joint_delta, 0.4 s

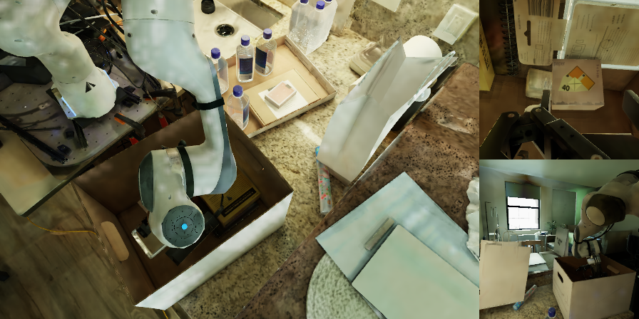R joints 39 47 -51 -118 33 112 146, 420 -102 95, -51 0 -86, 0 -100 0, 76. Camera 756 -140 883, -31 33 -89, 74 68 -1

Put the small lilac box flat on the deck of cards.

R497512497516507474510501
